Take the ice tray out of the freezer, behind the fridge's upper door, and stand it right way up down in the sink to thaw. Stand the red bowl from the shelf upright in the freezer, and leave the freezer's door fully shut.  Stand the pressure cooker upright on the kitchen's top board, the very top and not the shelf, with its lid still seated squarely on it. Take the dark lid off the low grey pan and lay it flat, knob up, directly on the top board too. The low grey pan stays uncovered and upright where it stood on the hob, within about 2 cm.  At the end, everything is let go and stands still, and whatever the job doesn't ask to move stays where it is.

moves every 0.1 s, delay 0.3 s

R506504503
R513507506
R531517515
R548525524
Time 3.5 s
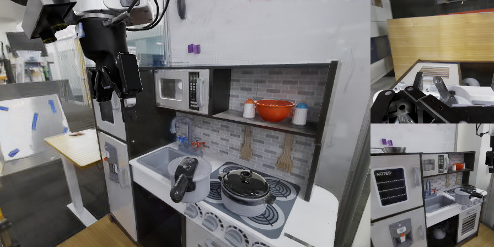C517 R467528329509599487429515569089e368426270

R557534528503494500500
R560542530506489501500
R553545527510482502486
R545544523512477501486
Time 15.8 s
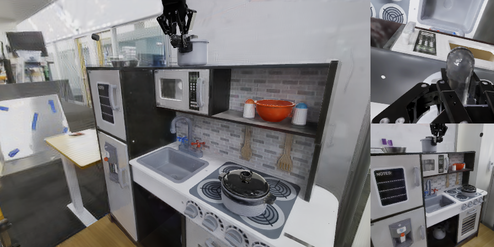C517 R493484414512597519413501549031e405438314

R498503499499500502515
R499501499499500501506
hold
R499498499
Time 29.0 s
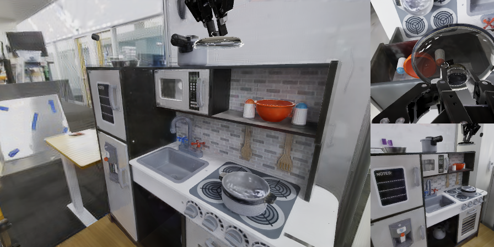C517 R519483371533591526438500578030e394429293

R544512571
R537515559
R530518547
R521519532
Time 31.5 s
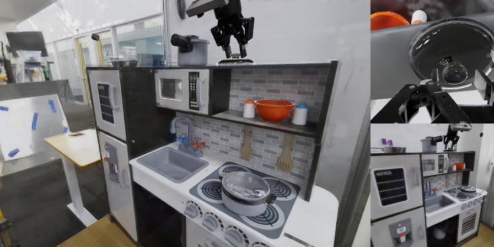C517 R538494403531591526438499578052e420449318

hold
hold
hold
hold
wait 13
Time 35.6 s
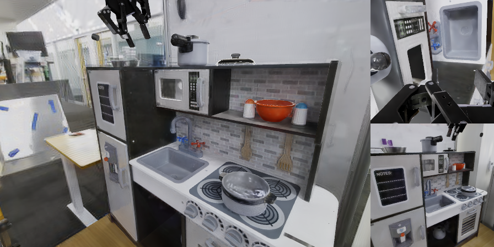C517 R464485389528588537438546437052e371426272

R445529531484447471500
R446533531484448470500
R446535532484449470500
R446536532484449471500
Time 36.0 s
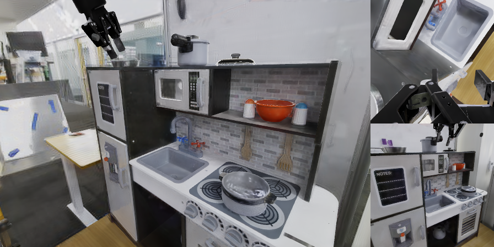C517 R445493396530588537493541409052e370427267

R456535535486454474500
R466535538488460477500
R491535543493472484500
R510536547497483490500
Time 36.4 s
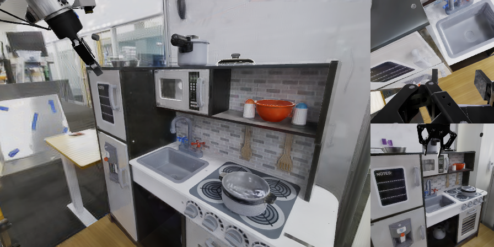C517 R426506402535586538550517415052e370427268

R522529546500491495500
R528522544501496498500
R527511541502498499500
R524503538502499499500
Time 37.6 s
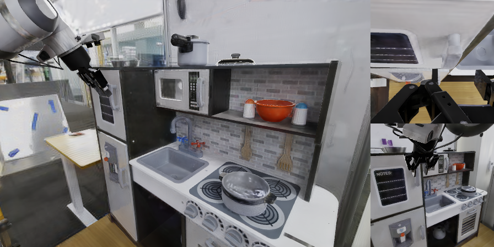C517 R425525415537585539574499433052e376426287

R507498513502499499460
R504499507501500499461
R501500502500500500472
R499499499500501500481
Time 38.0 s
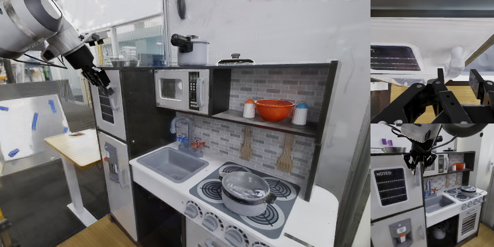C517 R427523419537583541575500434034e377426289

R499499499500501500482
R499499499500501500482
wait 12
R496499497500502500490
R494498494500504500490
R485498488500509500490
R477498481500514500490
R461498472500521500490
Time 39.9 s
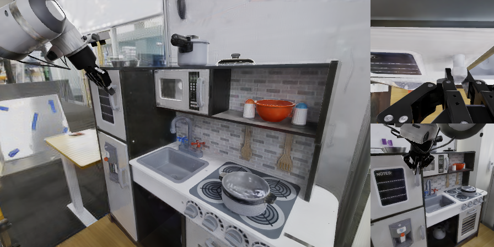C517 R428523421537583542575500434019e378426291

R449498466500526501490
R434498463500530501490
R425498463501533500490
R419498469502534500490
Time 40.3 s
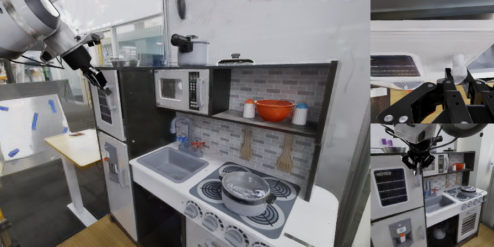C517 R424523418542583537567499425019e376426289

R416498475502534500490
R415498484502534501490
R417498491502535502490
R420498499501536502490
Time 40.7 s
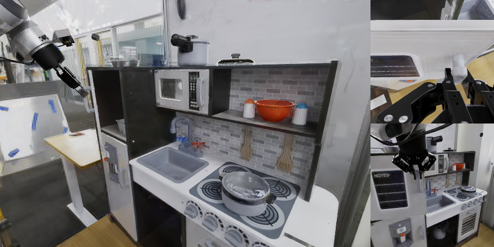C517 R406523408553582521540498408019e370426285

R422498505500536502490
R424498513499537502490
R424498518499537502490
R426498526499538502490
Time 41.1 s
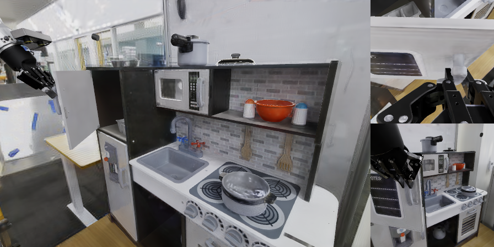C517 R383523405557582505508501400019e368427292

R427499532499538502490
R433499536498537502490
R438499539498535502490
R449499537498531502490
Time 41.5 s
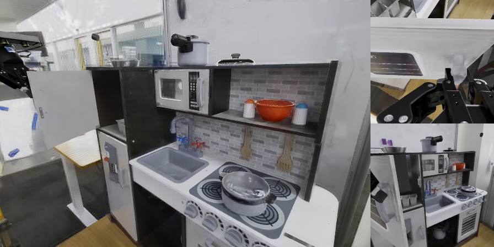C517 R363523409555582487475502403019e369432312

R458499534498527502490
R470499526498520502490
R479499520498515501490
R487499512498509501490
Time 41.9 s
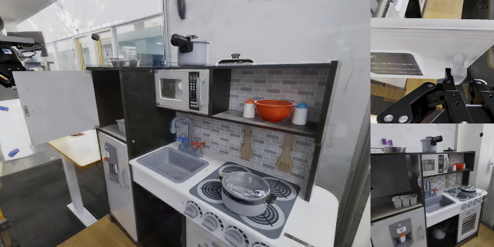C517 R347523419548583471446502416019e366446334

R492499506498506501490
R496499502499503500524
R498499500499502500524
R499499499499501500524
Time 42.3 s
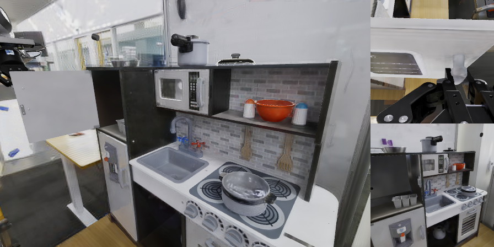C517 R341523425543583465436501424019e362456344

R497497497499501500514
R493494495499500500505
R492492493
R493492493
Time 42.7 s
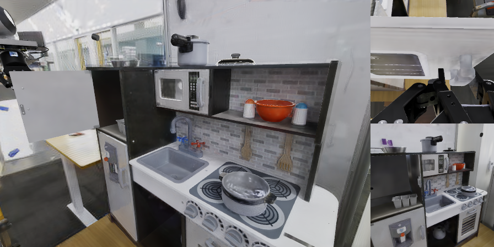C517 R342525426542583463434500425040e361459346

R497494492
R501495494
R504497495
R504498497
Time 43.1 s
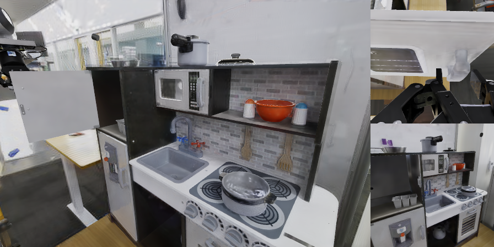C517 R339524426542583464434500425043e360460346

R503498498
R502499498
R501499498
hold
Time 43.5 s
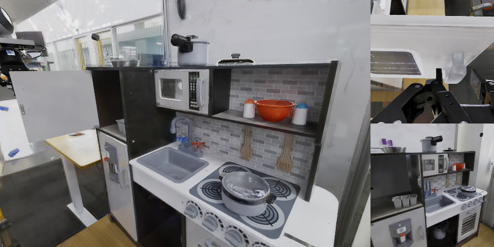C517 R340523425542583463434500425043e360460346

hold
R501501498
R501502498
hold
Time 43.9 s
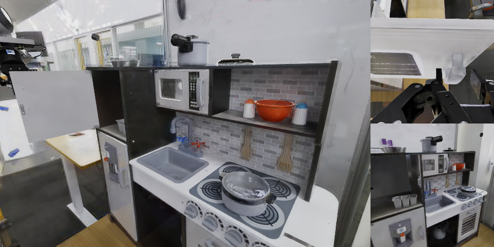C517 R340523425542583463433500425043e360459346

hold
hold
hold
R499500502
R499500502
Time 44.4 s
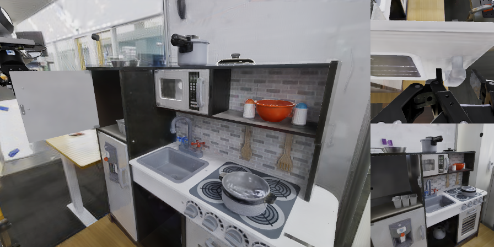C517 R340523425542582462433500425043e360459346

R499501502
R499501502
R499501502
R499501502
R499501502
R499501502
R500501502
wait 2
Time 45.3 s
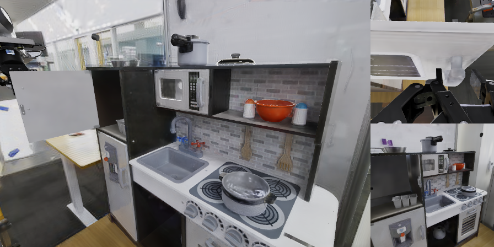C517 R340523425542583462434500425043e360459345

R498497503
R495492505
R490479510500498501500
R485467514500496501500
R487446513501485503500
R491433511503474504500
R507433505503469505500
R522435498503467504500
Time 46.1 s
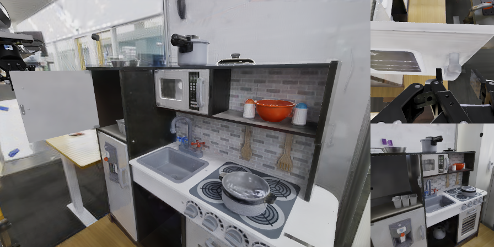C517 R337517427541584465436500423043e359459345

R548455492503471503500
R571476485501475500500
R588495479500479498500
R594508473498482498500
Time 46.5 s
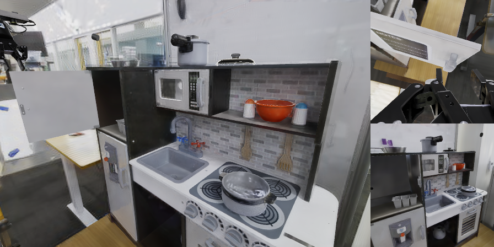C517 R336499430541589481460499408043e359452339

R594512469498483498500
R591511467499483498500
R587509468500482498500
R583508469500482498500
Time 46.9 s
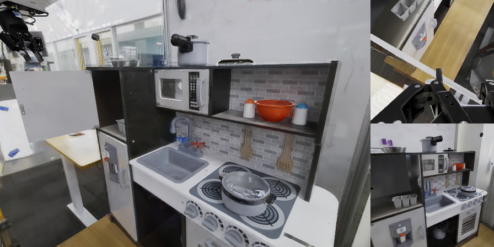C517 R359494429543590491480500402043e370438324

R573516476501480497500
R563525483502478495500
R547541494503475492495
R537552502503473488495
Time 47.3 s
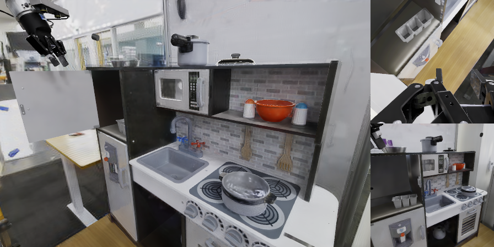C517 R386498424545590498496500400043e374430307

R526564511504470484493
R519571518504468483500
R514571521505469483493
R512569524505472485500
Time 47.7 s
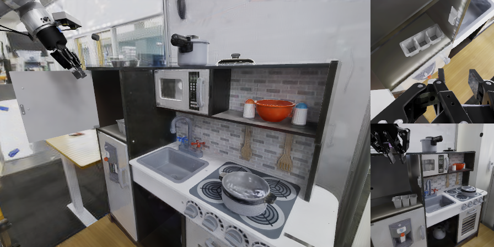C517 R402511423550586512518503402037e373427299

R509559525504476488500
R508550526504480491500
R506534524503486494500
R504521523503490495500
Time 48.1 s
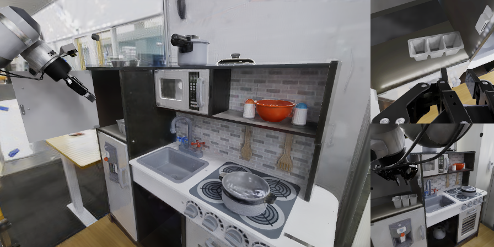C517 R407532426557575532548501412030e376428302

R502509520503494497500
R501500519503496498500
R501495518503497499500
R502494517503498499500
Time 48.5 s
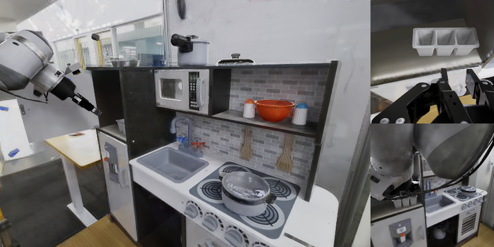C517 R409545429557572541559499420030e380430309

R503494517503498499500
R503494517503498498500
R502496515
R501499511
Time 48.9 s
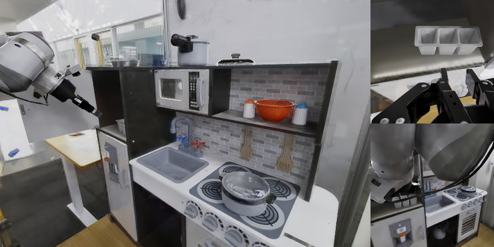C517 R409546429556571542561499421030e381431310

R499502507
R499502504
R499501501
hold
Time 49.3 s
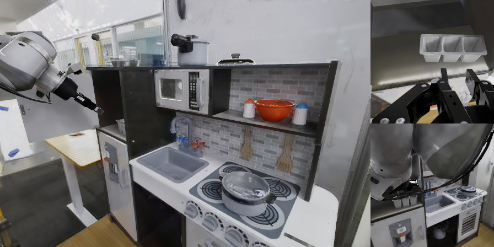C517 R410544433557569545562500421030e381431311

R500499498
R500498498
R500498498
R501498498
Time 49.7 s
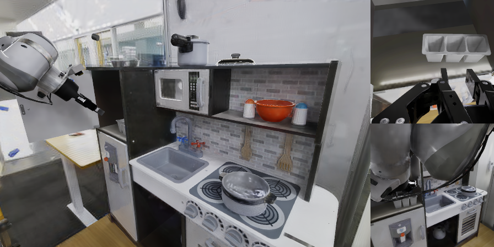C517 R409545434556569545562500422030e382432312

R501498498
R501498498
R501498498
R500498498
R500498498
R500498498
R500498498
R500498498
R500499498
R500500498
R500500497
R500501497
R501501497
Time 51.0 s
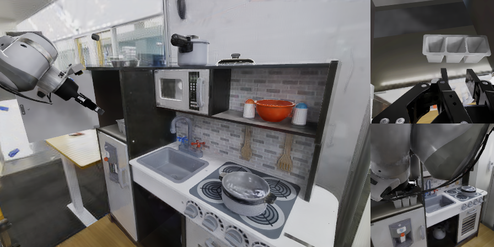C517 R409544434556569545562500422030e382431312

R501501498
hold
hold
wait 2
R503502503
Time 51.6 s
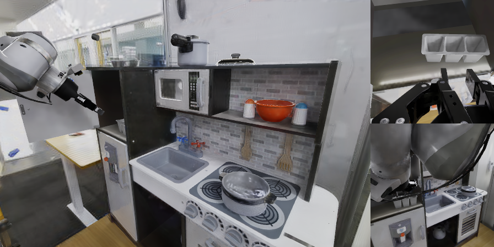C517 R409545433557569545562500422030e382431312

R507505507
R517513516
R526520526
R534529536
R538536545
R535539545
R531539543500500503500
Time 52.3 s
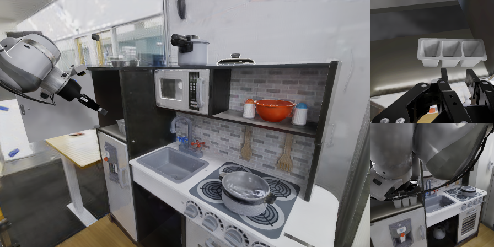C517 R414545434558568544561499421030e383432313

R523535537500499504500
R517530531500499503500
R512524526501498503500
R509520522501498503500
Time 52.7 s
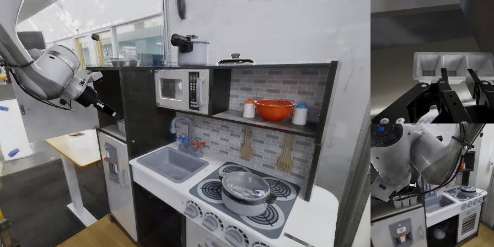C517 R424553442559568543560498420030e389438323

R507517518501498503500
R505515516501498503500
R504513514501498503500
R503511512501498503500
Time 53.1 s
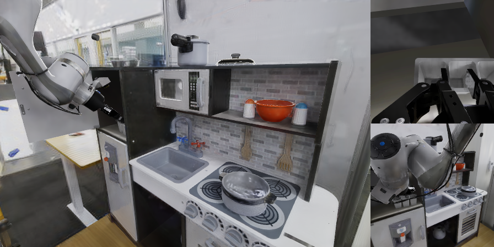C517 R427558447559568543560498420030e392442328

R502511511501498503500
R502510511501498503500
R501510509500498503470
R501508507500499502470
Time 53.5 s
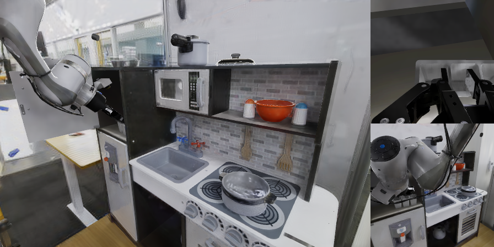C517 R428558448559568543560498420030e393443329

R501505505500499501473
R499501503500499500484
R498499500500499500492
R498499498499500500492
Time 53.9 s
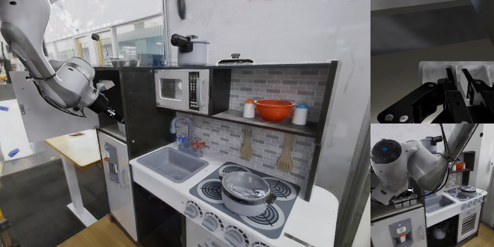C517 R428561450557569544561500421013e395445331

R498499498499500500492
R498499498
R498499498
R498499498
R498499498
R498497497
R497494496
R494489495
R491483494
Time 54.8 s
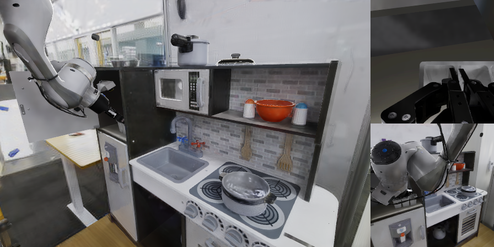C517 R428561451557569544562500421008e395446332

R491481493
R492481492
R495485490
R498489489
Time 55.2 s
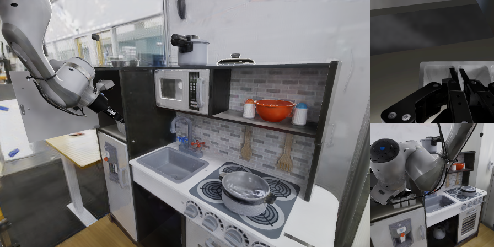C517 R426560451556570544562500421008e395445331

R500492489
R501494490
R501494490
R501493492
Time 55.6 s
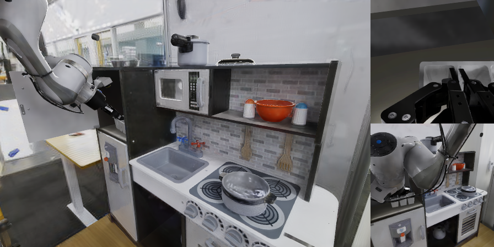C517 R424558452555570545562501422008e394444330

R502494493
R503496496
R502498498
hold
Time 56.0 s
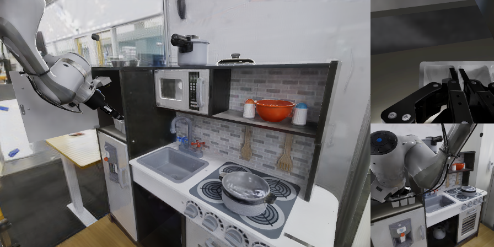C517 R424557450556570544562501422008e393443329

R501502501
R500502502
R500502502
R500502502
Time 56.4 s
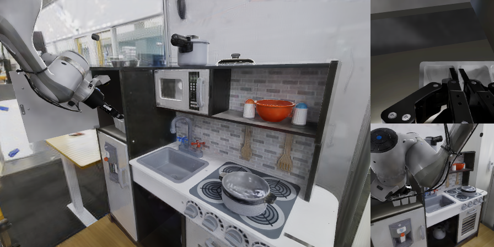C517 R425556449557570544561500421008e392442328

R500502502
R501501502
R500501502
R500501502
R500501502
R500501502
R500501502
R500501502
R500501502
R500501502
R500501502
R494501495
R487500488
R470498469
R455496450
R450492432
R451486421
